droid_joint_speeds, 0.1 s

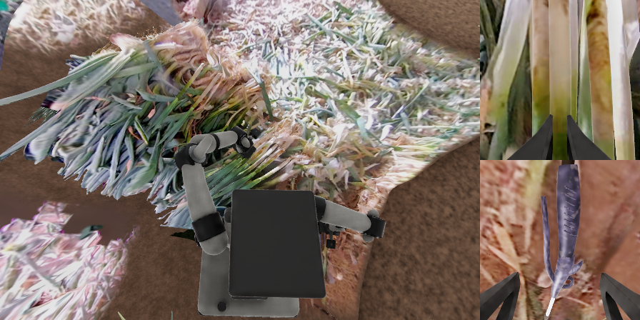R joints -3 88 -57 -99 -99 -22 -8, 133 -420 108, -1 0 -100, 7 100 -1, 67. L joints -105 18 -108 -84 121 38 4, 427 25 435, 20 -18 -96, -63 -77 1, 11. Camera -199 39 1558, 46 1 -89, 3 -100 0

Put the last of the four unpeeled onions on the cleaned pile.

[0.00, 0.00, 0.00, 0.00, 0.00, 0.00, 0.00, 0.25, 0.02, -0.01, 0.01, 0.00, 0.00, -0.02, 0.00, 0.91]
